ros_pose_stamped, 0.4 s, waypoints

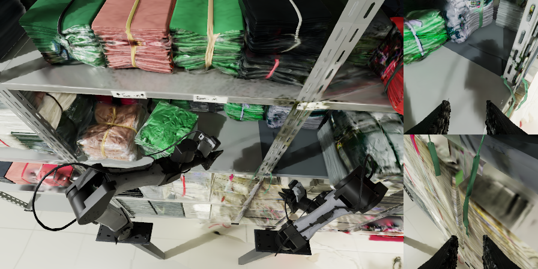R 217 -356 -37, 60 61 -51, 71 -71 -1, 23. L 295 -43 192, 57 -75 -33, -79 -61 1, 32. Camera -147 1 954, 55 3 -83, 6 -100 1
right_pose: {position: {x: 0.2167, y: -0.3560, z: -0.0371}, orientation: {x: -0.805, y: -0.331, z: -0.454, w: 0.193}}
right_gripper: {position: 0.0226}
left_pose: {position: {x: 0.2952, y: -0.0433, z: 0.1919}, orientation: {x: 0.733, y: -0.360, z: 0.516, w: 0.257}}
left_gripper: {position: 0.0319}

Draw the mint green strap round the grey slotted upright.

right_pose: {position: {x: 0.2155, y: -0.3577, z: -0.0348}, orientation: {x: -0.809, y: -0.333, z: -0.447, w: 0.189}}
right_gripper: {position: 0.0237}
left_gripper: {position: 0.0329}
